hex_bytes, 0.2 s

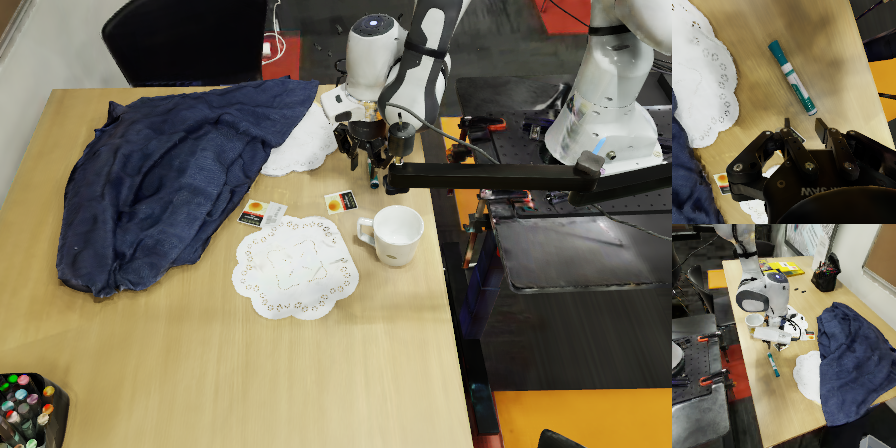R 62 895 872, -1 100 1, 88 1 -48, 43. Camera 951, 0 78 63, 100 0 0

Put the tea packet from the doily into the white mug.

7717E07D580B8029BB855
